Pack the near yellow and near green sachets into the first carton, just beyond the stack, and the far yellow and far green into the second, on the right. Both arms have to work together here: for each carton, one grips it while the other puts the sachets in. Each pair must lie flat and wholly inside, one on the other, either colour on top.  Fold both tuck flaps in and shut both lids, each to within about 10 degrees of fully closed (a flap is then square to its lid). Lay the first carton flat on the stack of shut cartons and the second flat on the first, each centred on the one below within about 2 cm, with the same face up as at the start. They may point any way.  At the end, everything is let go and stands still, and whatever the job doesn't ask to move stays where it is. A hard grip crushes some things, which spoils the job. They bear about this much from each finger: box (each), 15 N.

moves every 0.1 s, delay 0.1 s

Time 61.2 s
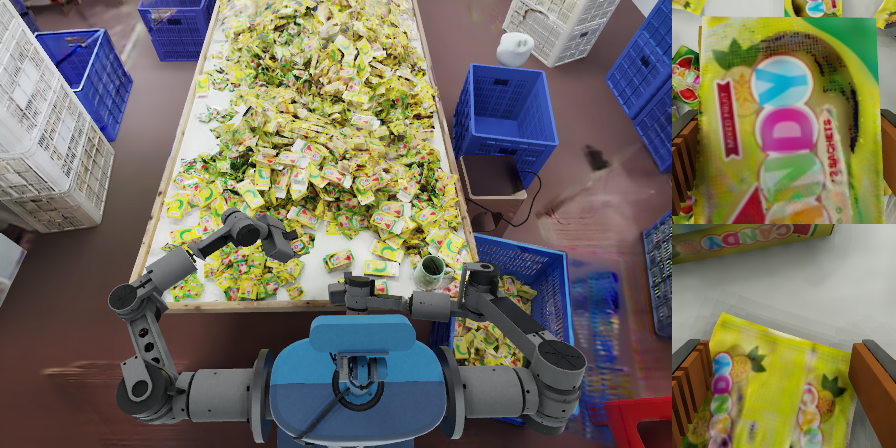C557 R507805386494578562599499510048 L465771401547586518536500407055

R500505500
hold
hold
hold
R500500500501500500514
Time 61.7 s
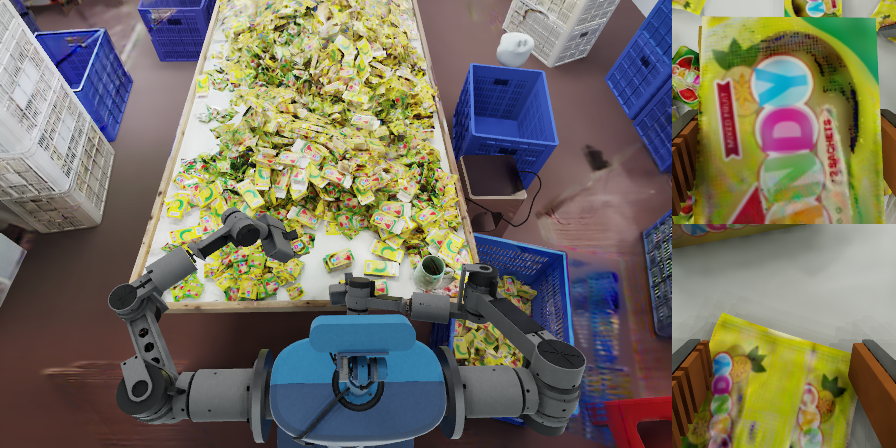C557 R507807386494578562599499510048 L465771401547586518536500407055

R500500500500500500507
hold
hold
hold
hold
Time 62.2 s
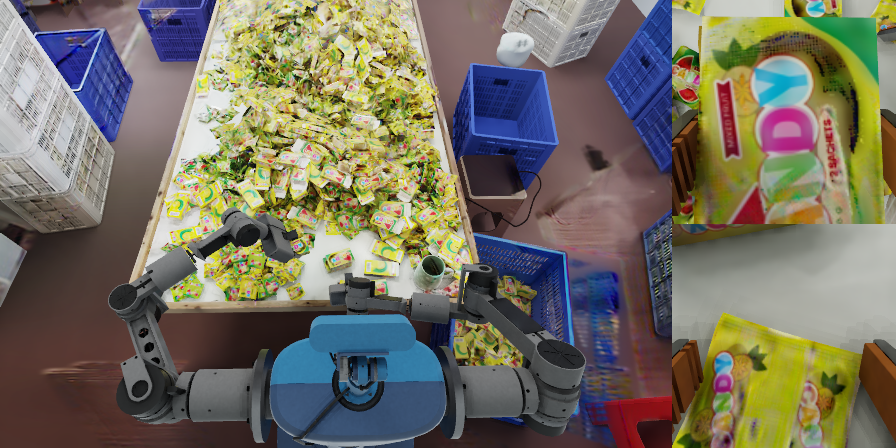C557 R507807386494578562599499510056 L465771401547586518536500407055

hold
R501488501
R502477501
R503473502500494497500
R504472502499489494500
R509476505497480489500 L514501502500502500500
R514482506495472484500 L528502504500503500500
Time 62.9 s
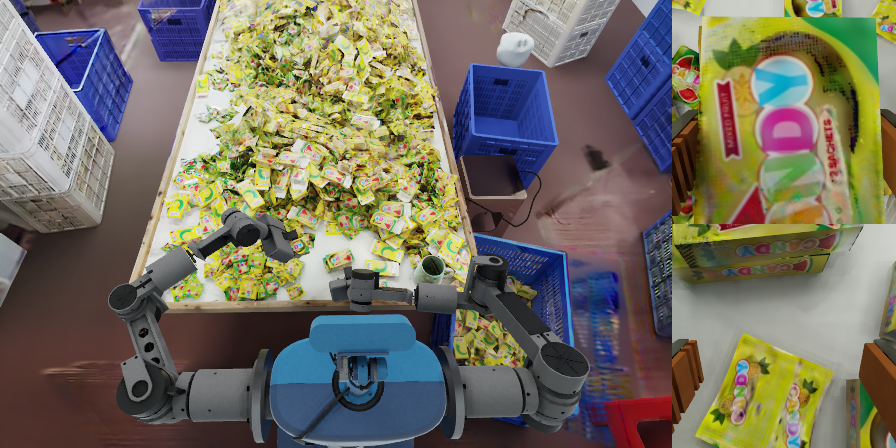C557 R508794386491581559595489530056 L466771402547587518536500407055

R519485509493471484500 L543505507501504500500
R522487512492472485500 L554508509502504500500
R527491516490471487500 L559513509
R531495518488471490500 L560518510
R535502520486472497500 L550527507499498500500
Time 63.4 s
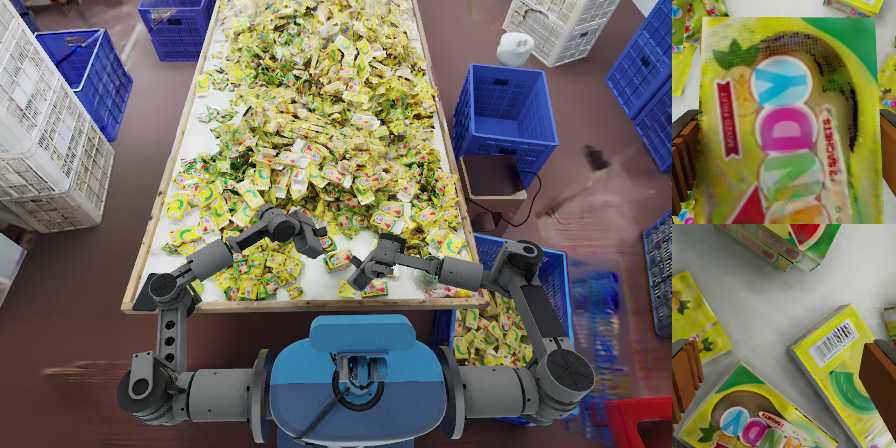C557 R521789393486592537554476580056 L493777408548586517532502405055

R536507521485471503500 L540535506499496500500
R531513515487476510500 L524533502499497500500
R524518509490479514500 L510528498
R515515505494486512500 L502521499
R509511503497492509500 L500516499
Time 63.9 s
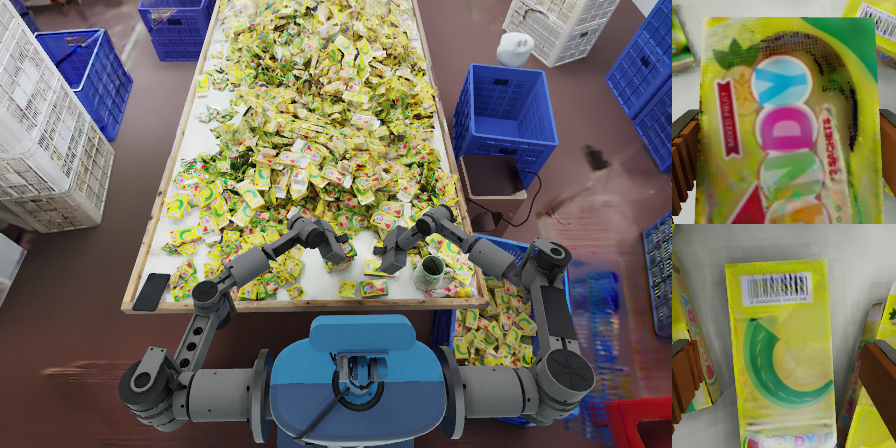C557 R536795401463593507514498599056 L504793409547586518535500407055

R504506501499496505500 L500511500
L500508500
L501504500
hold
hold
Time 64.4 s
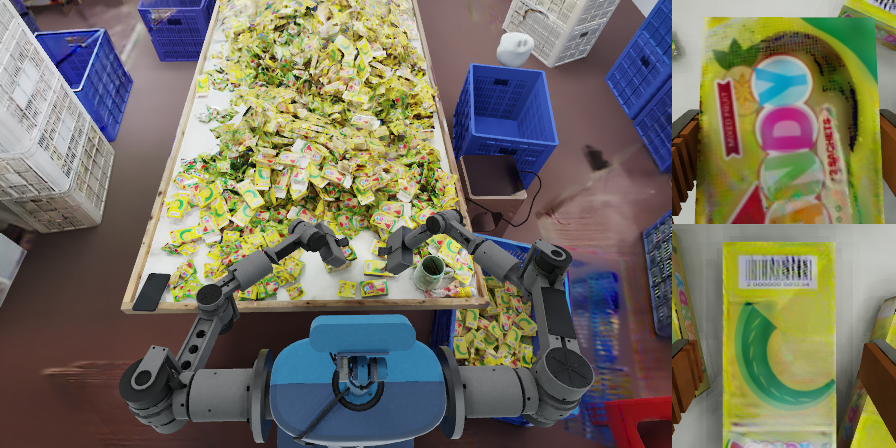C557 R536797400458591504510500600056 L504797409547586518535500406055

hold
hold
R494503500500500500509 L500500500499500500511
R488505500500499500509 L500500500499500500511
R488506500 L496491499
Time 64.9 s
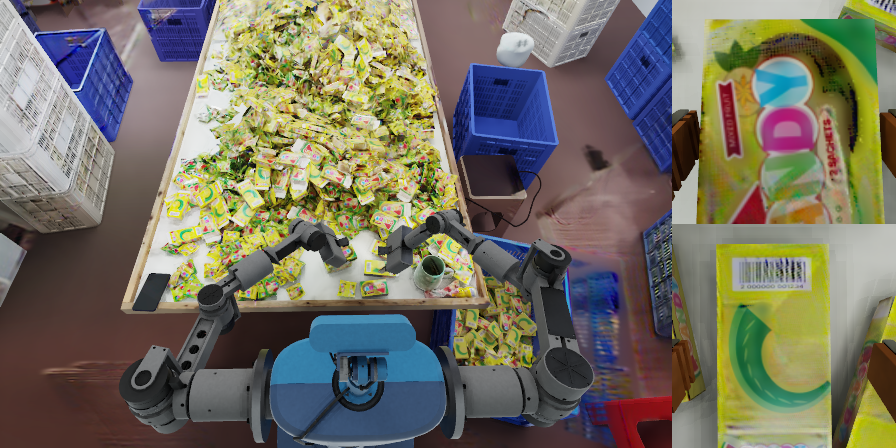C557 R534798401458591504510500599065 L504797409547586518535500407065

R491507500 L491482499501499500500
R494507500 L489477499
R495508500 L487475498
R497505500 L490480498
L494486498
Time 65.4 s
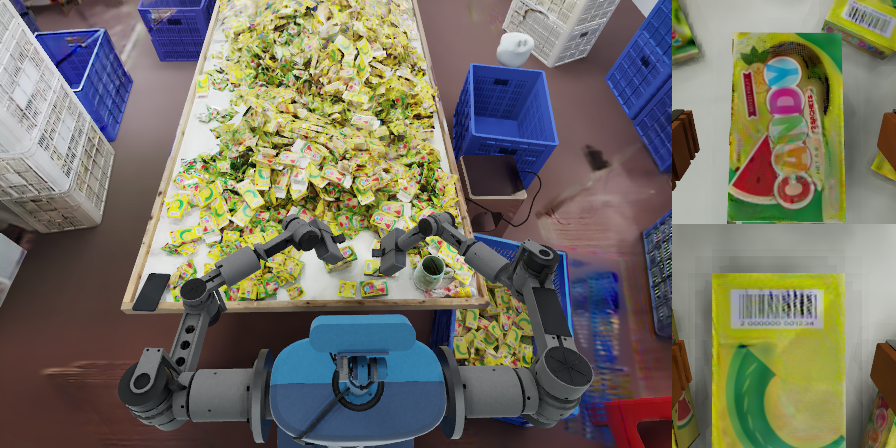C557 R531801401458591504510500600065 L500786407547586519535501406065

L496494500
L498499501
hold
hold
R501503500
R501506499
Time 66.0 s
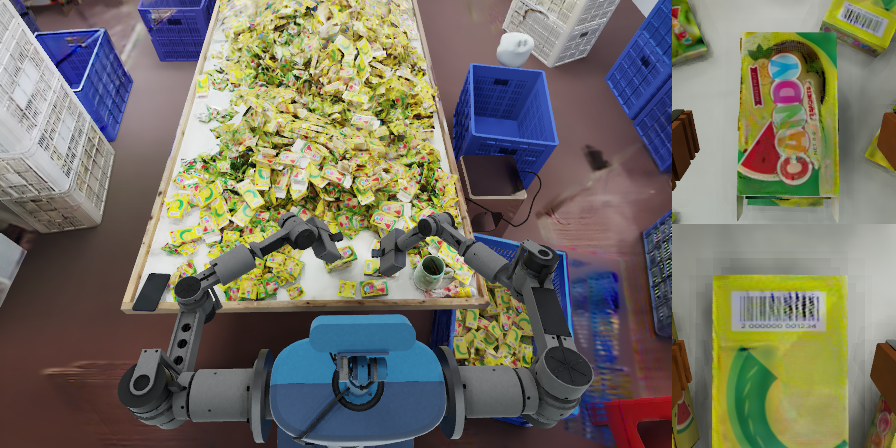C557 R531802401458591504510500600065 L499784407547586519536501407065

R501509499
R500510500
R503509500
R506507500
R509505500
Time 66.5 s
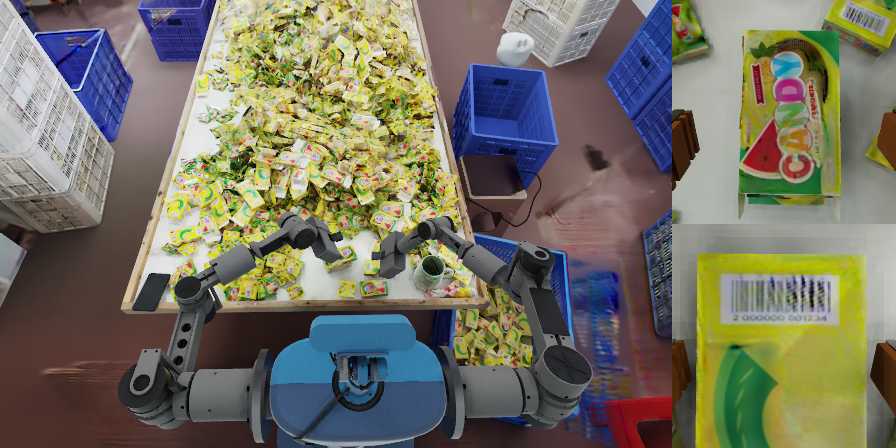C557 R532806400458591504509500600065 L499784407547586519536501407065

R511503500
R507501500
R502500500
hold
hold
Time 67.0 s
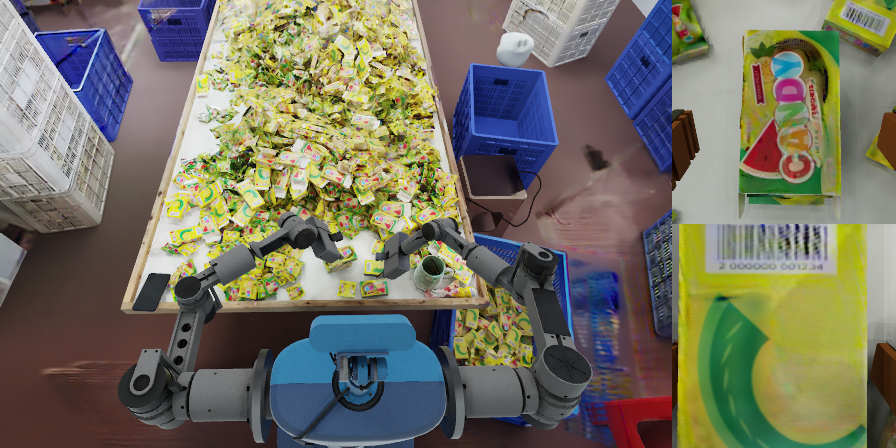C557 R535807401458591504509500600065 L499784407547586519536501407065

R500500499500500500488 L501500500499500500490
R500500500500500500488 L501500500499500500490
hold
hold
hold
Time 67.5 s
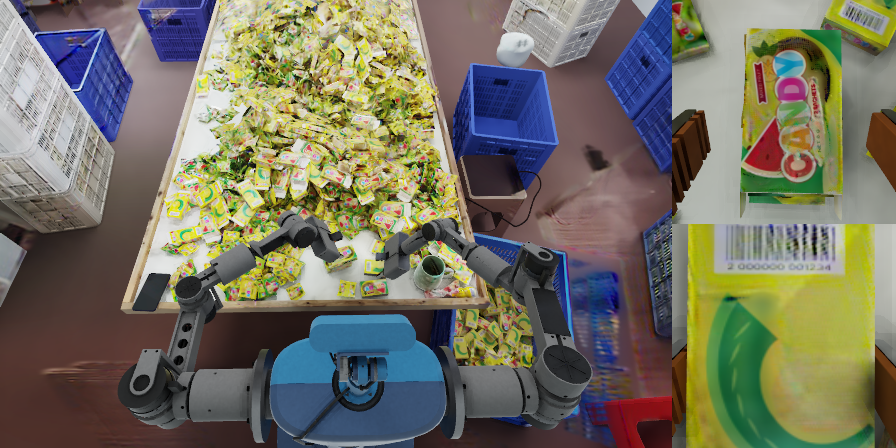C557 R535807401458591504509500600055 L499784407547586518536500407057

hold
R500486501501501500500 L489498507500495501500
R500472501 L479497514500489502500
R501468502504514507500 L466497523499480504500
R500468502506527515500 L456496530498473505500
R503472502503530519500 L457501529498468503500
R499474502501530521500 L461506526498465503500
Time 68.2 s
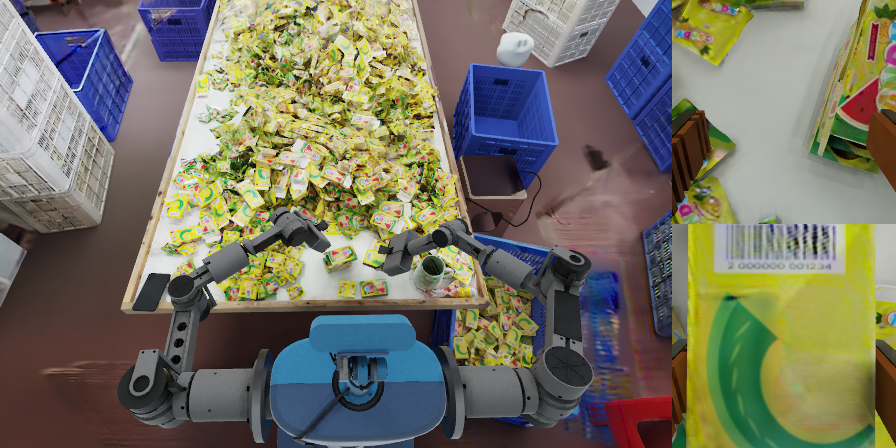C557 R534792401448583521537499593055 L484782418534589530567500425057

R499475502498529523500 L468512521498464502500
R500476503496528526500 L475516516499464501500
R499478504494526528500 L486522508499471500500
R497479504493523529500 L495526503500477500500
R497479504490521530500 L499524500500488500500
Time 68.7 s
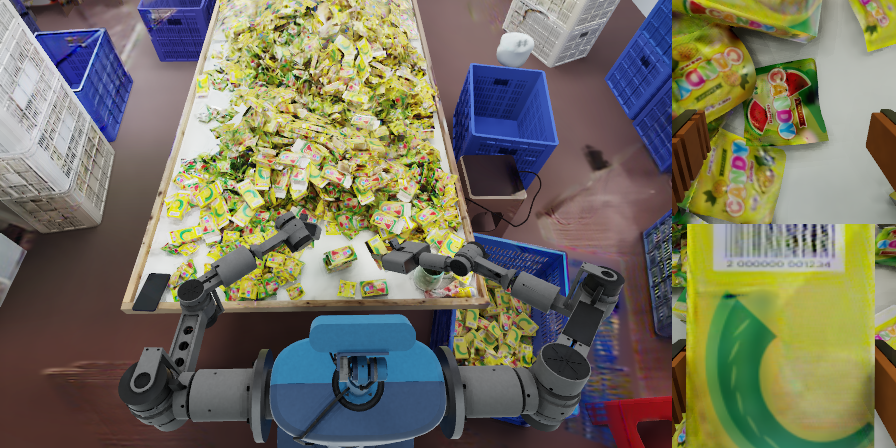C557 R532778403432553551572541555055 L469792427507590542599500485057

R496480504489518531500 L501521500
R495480505489516533500 L501512500
R496485504490513528500 L500503499
R496491502493506519500
R494488502492504524500
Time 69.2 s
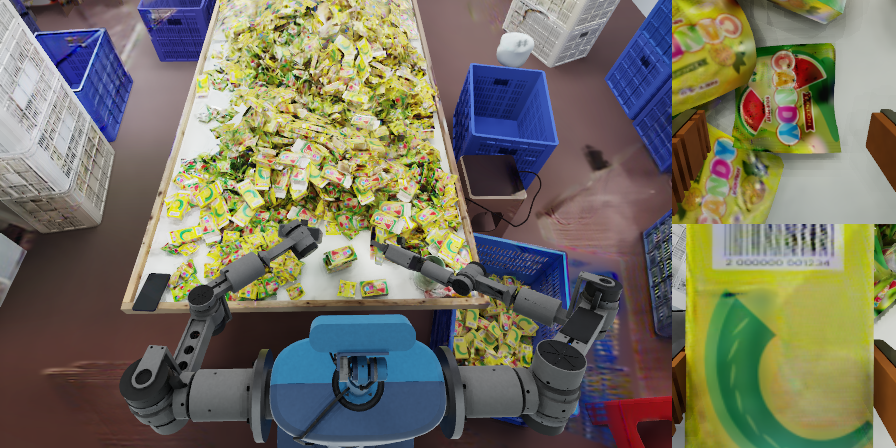C557 R530769405426526562549584524055 L469798426506591542599500487057

R493482504490506532500
R492481504489504535500
R492483505487501536500
R491483506488497536500
R489481506490494536500
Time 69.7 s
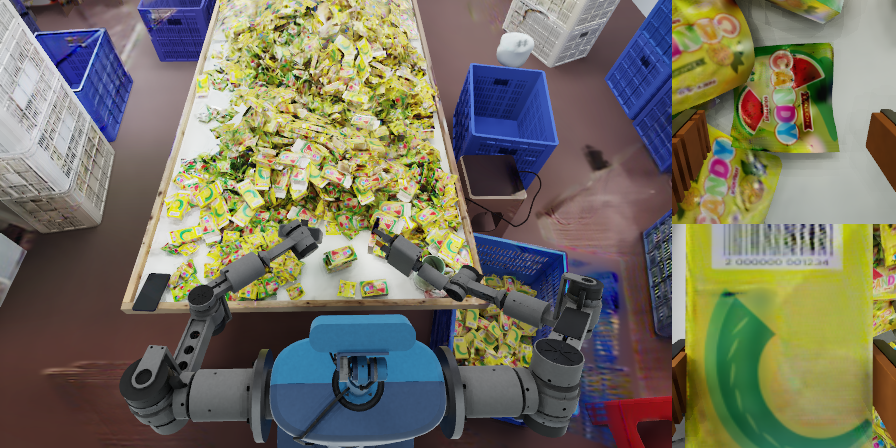C557 R526758408423490563486599499055 L469798426506591542599500487057

R489483507491491533500
R487484506492489530500
R491487505495490521500
R492489503498492514500
R495494501499496507500
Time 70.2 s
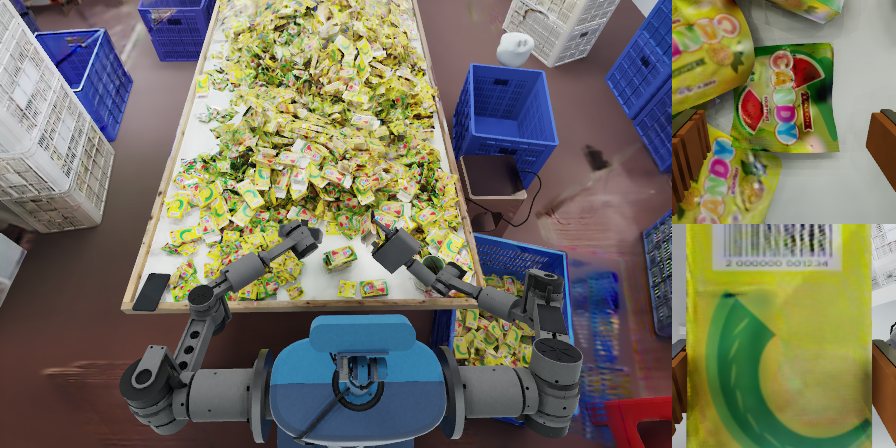C557 R521751411424462554445581480055 L469798426506591542599500487057

R500500500500500500500
R500500500500500500500
R500498499499499503500
hold
hold
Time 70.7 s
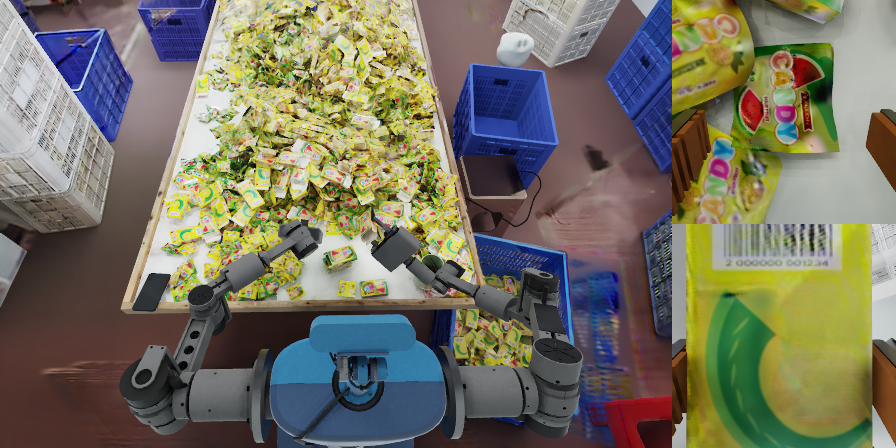C557 R521751412425461553444580479055 L469798426506591542599500487057

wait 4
R500497497 L499511499500498500500
R500494495 L498523498500496500500
R498498492499499500500 L499524498
R498501489 L501521498
R499501492 L501513499
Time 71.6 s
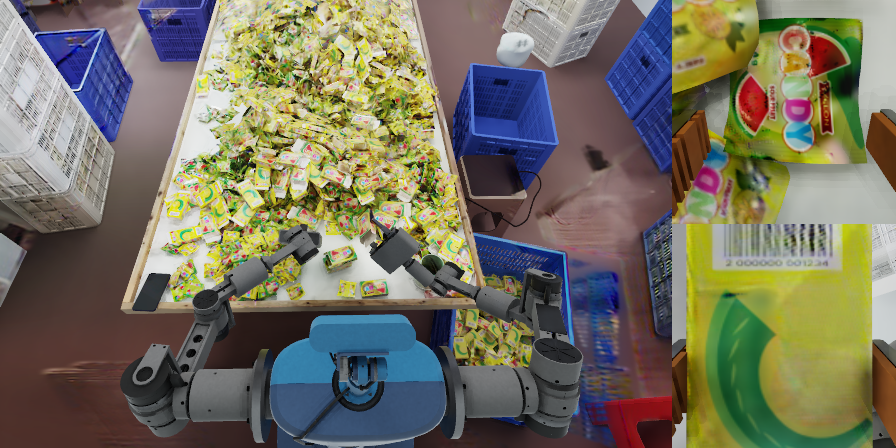C557 R520749408425460552443579478055 L468806426504591542600500491057

R500501496 L501505500
R500501498 L501503499
L500502499
hold
L501501498
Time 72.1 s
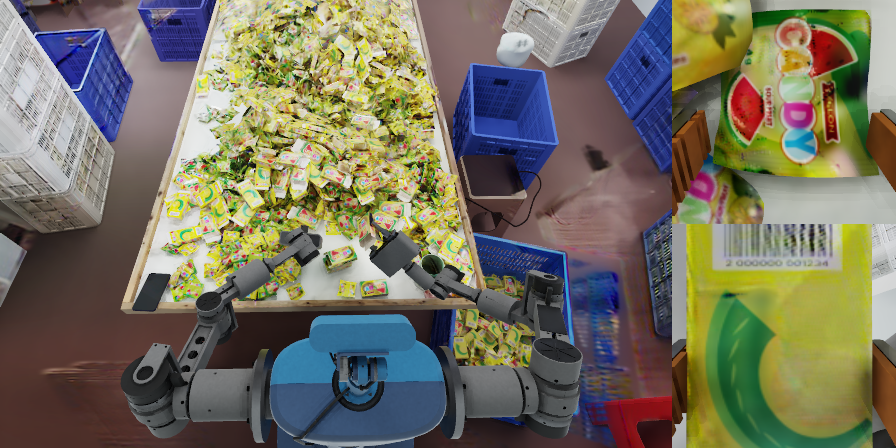C557 R520749406425461552443579478055 L468807427504590543599501489057

L501501498
L501502499
L501502499
L501501498
hold
L500502499
L500502499
L501501498
L501501498
L500500500500499500487
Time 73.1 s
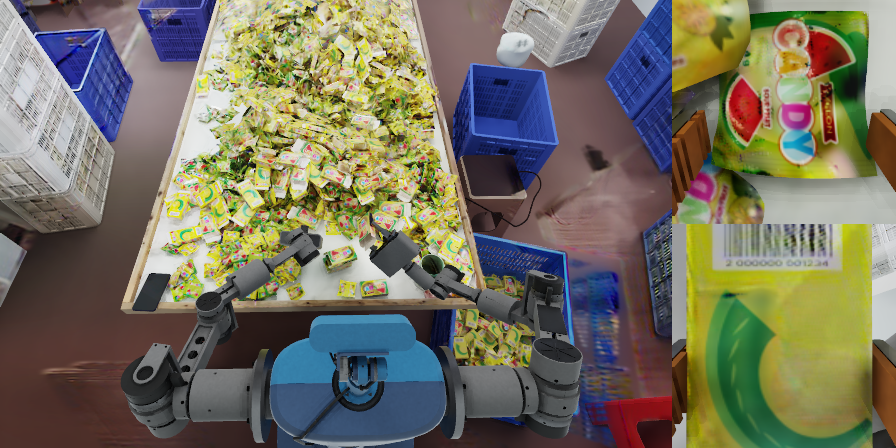C557 R520749406425461552443579478055 L469807427504590543599501489057

L499499501500499500487
L499499500500499499495
hold
L504500491
L509499484
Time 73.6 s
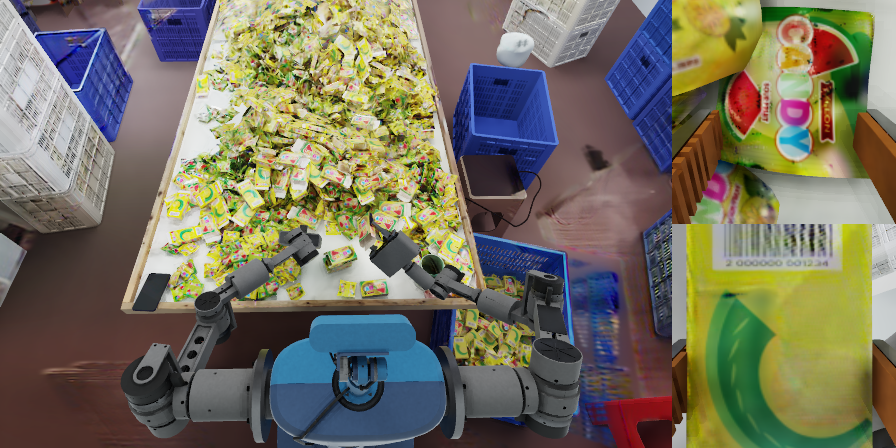C557 R520749406425461552443579478055 L468807426504590543600501490047

L503488490499500500507
L499476498
L500467499501501496500
L501462498503501492500
L506454491504502486500
